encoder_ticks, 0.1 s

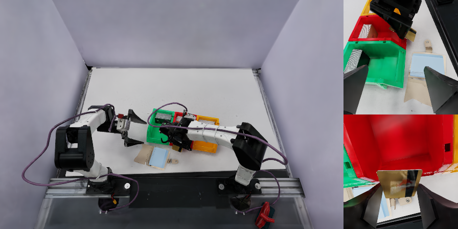R joints 60 101 71 -52 25 81, 200 -28 74, 42 -10 -90, -36 -93 -7, 53. L joints 1 89 50 -71 81 119, 216 146 156, -5 -99 -16, -99 7 -15, 90. Camera -169 17 957, 52 -1 -86, 0 -100 1
2731,3201,2852,1454,2328,2972,53,2058,3060,2617,1240,2964,3402,90

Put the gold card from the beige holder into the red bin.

2682,3213,2898,1442,2316,2847,50,2058,3060,2617,1240,2964,3402,89
